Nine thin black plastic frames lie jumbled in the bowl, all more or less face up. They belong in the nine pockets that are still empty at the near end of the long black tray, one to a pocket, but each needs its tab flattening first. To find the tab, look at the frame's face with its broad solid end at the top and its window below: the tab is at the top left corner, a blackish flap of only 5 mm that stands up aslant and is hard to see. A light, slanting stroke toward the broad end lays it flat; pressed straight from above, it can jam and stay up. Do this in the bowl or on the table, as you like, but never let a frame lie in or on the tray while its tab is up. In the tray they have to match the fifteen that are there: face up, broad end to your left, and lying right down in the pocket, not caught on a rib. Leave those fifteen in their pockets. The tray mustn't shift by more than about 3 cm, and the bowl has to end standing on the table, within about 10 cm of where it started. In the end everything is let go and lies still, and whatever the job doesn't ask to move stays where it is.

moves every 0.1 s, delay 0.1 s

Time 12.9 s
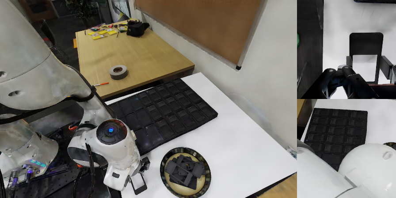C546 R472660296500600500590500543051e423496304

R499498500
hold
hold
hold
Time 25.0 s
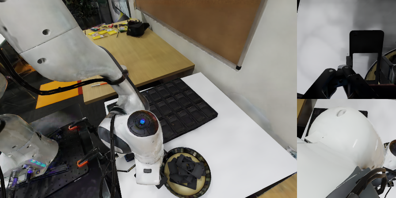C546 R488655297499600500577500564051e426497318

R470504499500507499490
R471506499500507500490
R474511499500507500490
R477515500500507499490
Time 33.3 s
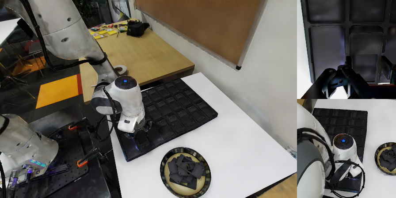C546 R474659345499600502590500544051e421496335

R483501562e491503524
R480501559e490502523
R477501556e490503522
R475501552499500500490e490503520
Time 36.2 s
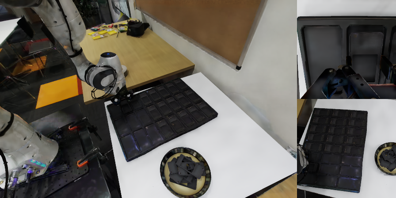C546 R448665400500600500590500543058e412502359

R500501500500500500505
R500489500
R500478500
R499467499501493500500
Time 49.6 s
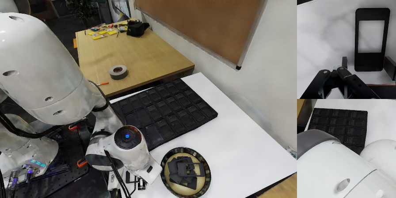C546 R478671299500600500493500600063e432506302

R486501506
R492504503
R498506501
R502507499
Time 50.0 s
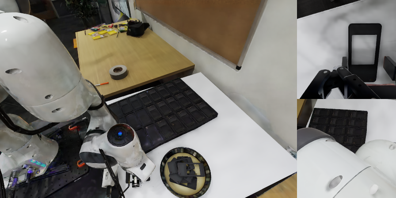C546 R473672301500600500493500600063e433506304

R502506499
R501503500500500500472
R501501499500500500472
R501501500500500500474
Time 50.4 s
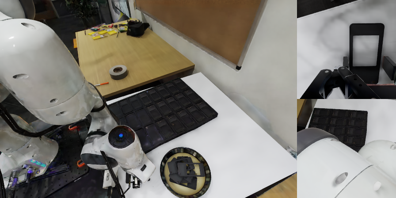C546 R473674301500600500493500600051e433507303

R501501500500500500484
R501501500500500500484
R501501500500500500484
R501490500
R501479500
R499464500500492500490
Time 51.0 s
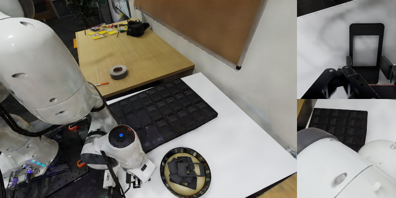C546 R474672301500600500493500600051e432505303

R496458500500484501490
R496474499500489501490
R497492500
R498504502
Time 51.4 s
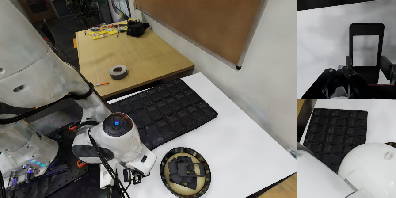C546 R474660300499600500478500598051e422496303

R500502501
R501498499
hold
hold
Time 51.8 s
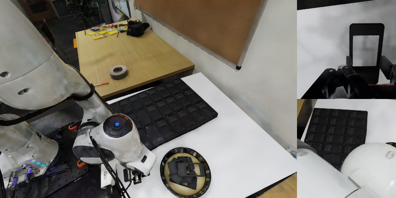C546 R474660301500600500478500598051e423496303

hold
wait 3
R500500505500499500490e500500502
R501500516500493500490e502500508
R501500531500486500490e503500517
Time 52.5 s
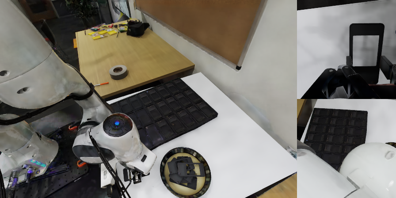C546 R474660302499600500476500597051e423496304

R501500546500479500490e503499527
R498500557500474499490e502499533
R494500565500470499490e500499538
R487500571500466500490e497499542
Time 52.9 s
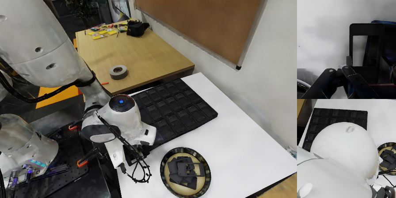C546 R473660327500600500439500579051e423496317

R481499574500464500490e492498545
R474499575500462500490e488498546
R467499573500461500490e484498544
R463500569500462499490e481499542
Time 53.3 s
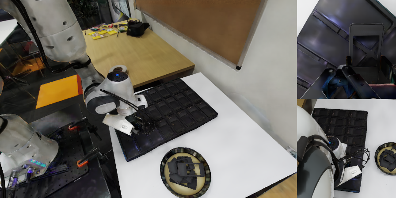C546 R462660359499600501406499533051e419495334

R459500563500464499490e478499539
R456500554500466499490e476499535
R457499546500468499490e475499529
R461499537500472499490e477499524
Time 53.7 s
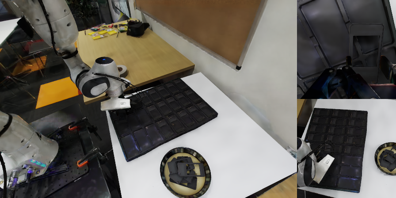C546 R445660381499600500401499487051e411495348

R467500528500478499490e480499519
R477500519500484500490e485500513
R488500510500491500490e491500507
R497500503500497500490e497500502
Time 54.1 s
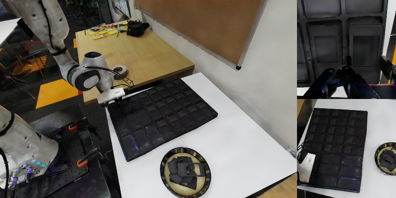C546 R432659393499600500410500457051e404495355

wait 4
R501506500
R501512500
R501514500
R501512501
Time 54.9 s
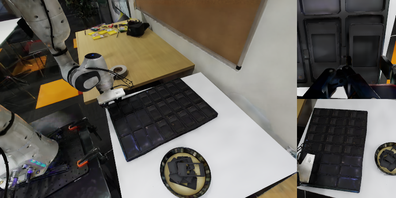C546 R432662392499600500410499457051e404496357

R501506501
R501504501
R500503501500499500514
R500502501500499500513
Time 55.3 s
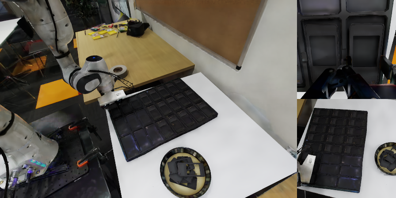C546 R432664392499600500410499456051e406498359

R500502501500500500513
R500502500500500500505
R500491500
R501479501
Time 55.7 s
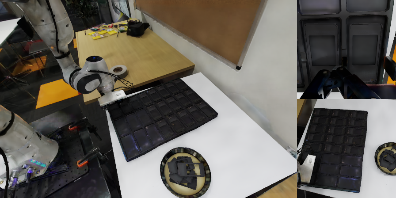C546 R432664393500600500410500456064e404496357

R500467499500507500500
R498464498500515500500
R497479498500510500500
R497494499
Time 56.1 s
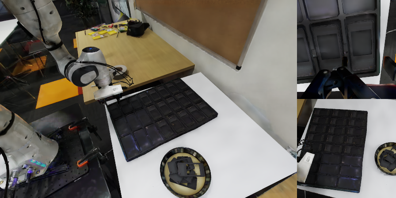C546 R432653393500600501405500467063e399490351

R500504498
R501502500
hold
hold
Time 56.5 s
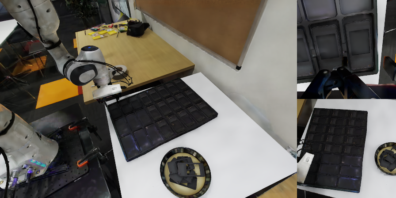C546 R432652393500600501405500468063e398489351

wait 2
R505500499500502500500e503501499
R521501498500510501500e510503498
R544501494500519502500e521507496
R567503489500527503500e531512493
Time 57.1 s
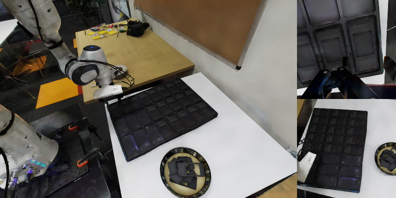C546 R441652391499600501401499483063e403491349

R582504479500535503500e539515489
R592503467500540503500e543518482
R598501451501543504500e545520474
R599500435501545505500e544521466
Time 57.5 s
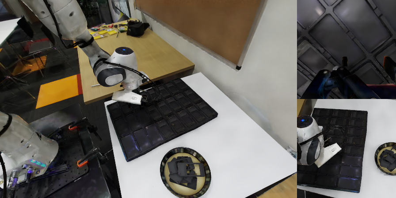C546 R478652376496600503409495541063e418497341

R595500420502546505500e542523460
R587499409502546505500e538524455
R574497402503544504500e531524451
R560496400503540504500e524522450
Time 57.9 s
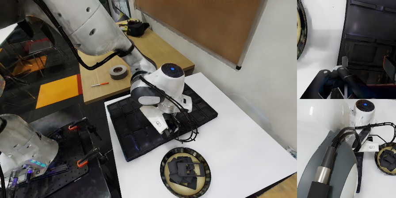C546 R511651343494599509450490586063e431504326

R544496406503535504500e517520454
R531498420503528503500e512518461
R520498440502520502500e507514471
R510500466501512501500e504509483
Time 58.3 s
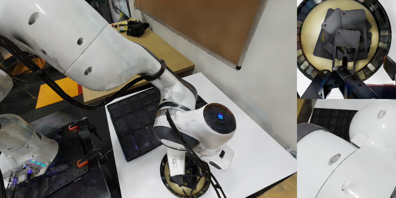C546 R528649305496599516496484599063e438511309

R504501490501505501500e502504495
R502501502
R501502501
R500502497
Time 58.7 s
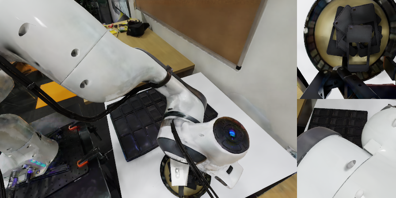C546 R529649300496598517503483598063e438513305

R500502497
R500501498
hold
hold
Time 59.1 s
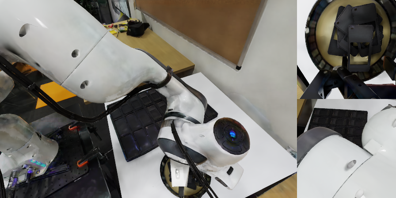C546 R529649300496598517504483598063e439514305

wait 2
R499512502
R497524504500500501500
R498530505500500502500
R500526505
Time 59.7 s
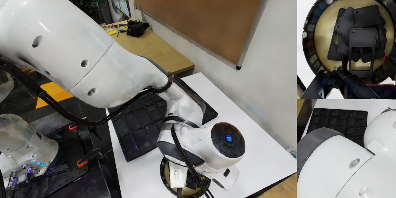C546 R528657301494598517504483598063e441517305

R501515503
R500511502
R501507502
R501504502
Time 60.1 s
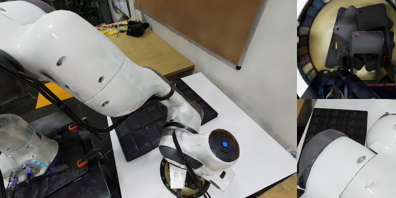C546 R528663302493598517504483598063e443521305

R501501501500500500472
R500500500500501500472
R500500500500501500474
R500501500500500500484
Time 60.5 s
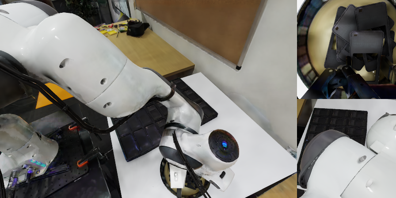C546 R528663302494598517505483598051e443522305

R500501501500500500484
R500501500500500500484
R500496500
R501491498
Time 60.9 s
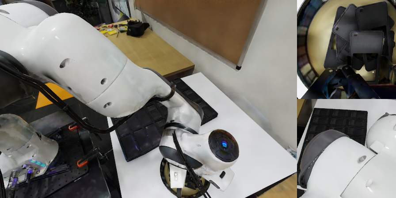C546 R528663302494598517505483598051e443521306

R501485498495500498490
R499482499490500497490
R498483501487500496490
R498485501487500496490
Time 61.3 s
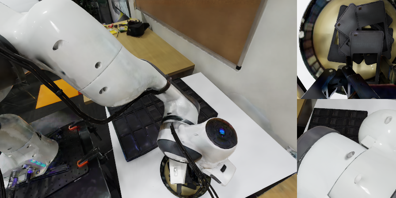C546 R529656302497600506504494600051e441517309

R498491496493500497490
R498497498
R499500497
hold
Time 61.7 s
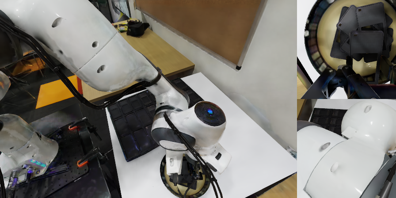C546 R528654300500600500504500600051e439514314

R501499502
hold
hold
hold
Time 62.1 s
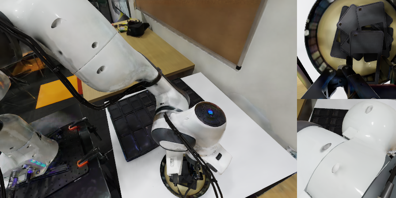C546 R529654301500600500504500600051e439512314

hold
R487500499500506500490
R475500499500511500490
R466500498499513500490
R468499498499513500490
R470500498500513500490
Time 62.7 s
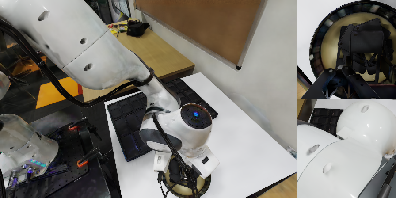C546 R517654300499600500522500598051e435508315

R470500497500513499490
R469500497499513500490
R469500499499513500490
R470501499500513500490
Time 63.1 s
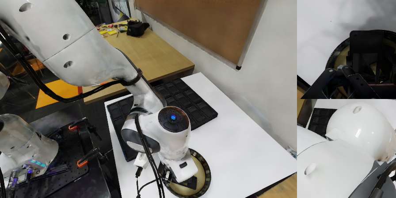C546 R506655299500600500539500592051e432503316

R469501497500513499490
R469501496500513500490
R470501499499513500490
R470502499499513500490
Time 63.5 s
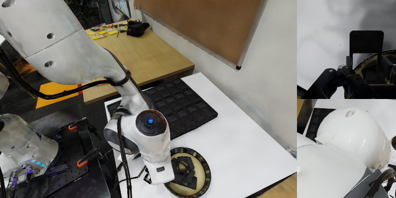C546 R493655298499600500558500581051e427499316

R470503498499513499490
R470504498500513500490
R471504498500513500490
R473509499500513500490
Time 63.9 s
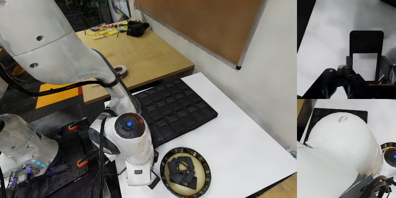C546 R480657297499600500573501568051e425497317

R474513499500513499490
R482521499500512499490
R490527499500512500490
R497528500500513500490
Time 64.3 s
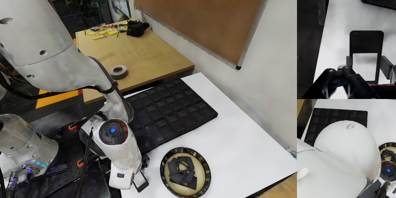C546 R472663297500600500583500555051e427498315

R502524501500513500490
R502516501500508499490
R501512501
R501507500
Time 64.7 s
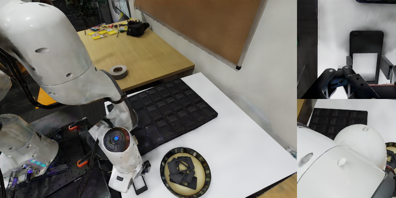C546 R472672297500600500591500542051e434506312

R501505499
R502502500500499500514
R500502500500499500512
R500501500500500500512
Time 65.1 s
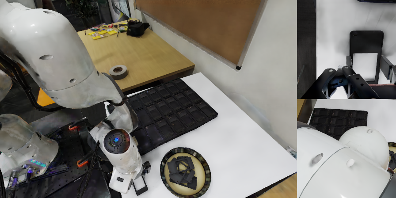C546 R472673297500600500590500543058e435507311

R500501500500500500505
R500496500
R500491500
R501491510
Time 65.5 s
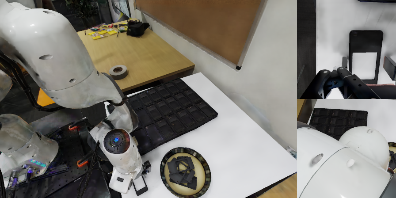C546 R472672297501600500590500543063e434506313

R501494520
R501499516
R499501511
R498501508
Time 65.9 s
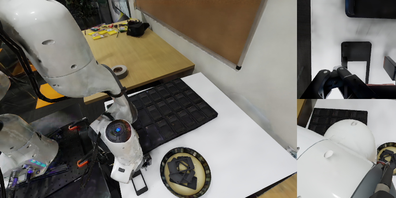C546 R473671303500600500590500543063e433505317

R498502512
R499501511
R498503506
R498504503
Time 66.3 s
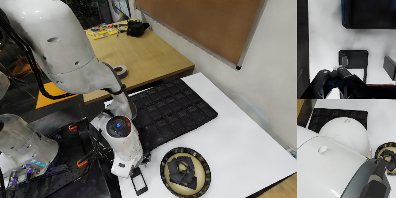C546 R472671307500600500590500543063e433505318

R498504502
R499504503
R499504504
R499505503
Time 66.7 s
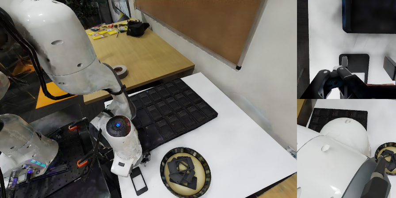C546 R471672308500600500590500543063e434506319

R499505502
R500503500
R500503500
R500503501
